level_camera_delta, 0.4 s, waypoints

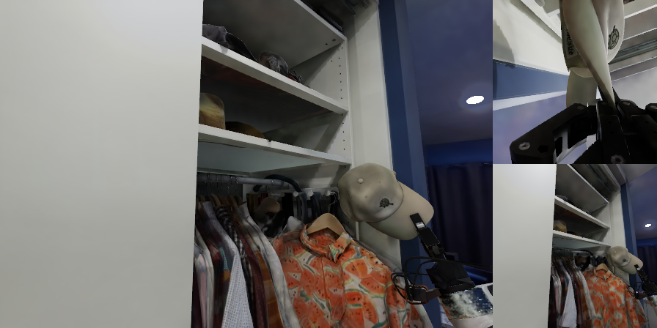R 438 38 669, -19 -91 37, -52 -22 -82, 4. Camera 821, 0 -16 99, 100 0 0

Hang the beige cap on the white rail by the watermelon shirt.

R503511494499500497496
